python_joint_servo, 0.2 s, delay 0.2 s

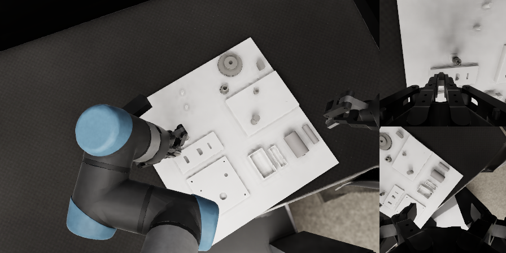R joints -203 -116 117 -89 -90 17, 328 -244 299, -2 1 -100, -64 -76 0, 85. L joints -213 -79 126 -143 -108 -48, 428 46 72, -8 -30 -95, 26 -93 28, 9. Camera 317 44 833, 19 -7 -98, -32 -95 0
right.servo_j([-3.547, -2.024, 2.035, -1.553, -1.570, 0.298])
right.gripper.move(0.085)
left.servo_j([-3.712, -1.372, 2.206, -2.504, -1.880, -0.835])
left.gripper.move(0.009)

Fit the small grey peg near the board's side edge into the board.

left.servo_j([-3.779, -1.358, 2.271, -2.609, -1.861, -0.909])
left.gripper.move(0.000)
